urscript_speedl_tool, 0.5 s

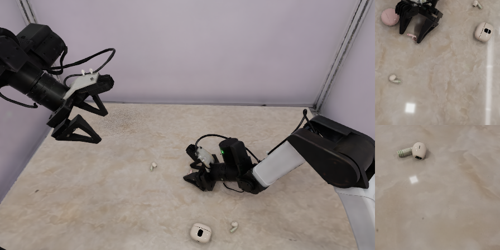R 11 645 501, -80 47 37, 41 0 91, 50. L -201 353 409, 64 77 6, 11 -2 -99, 89. Camera 657, 0 66 75, 100 0 0

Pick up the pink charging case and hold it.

speedl(in_tool([0.002, 0.001, 0.000, 0.00, 0.00, 0.00]), a=5) # right
rq_move(112) # right
speedl(in_tool([0.000, 0.000, 0.000, 0.00, 0.00, 0.00]), a=5) # left
rq_move(0) # left
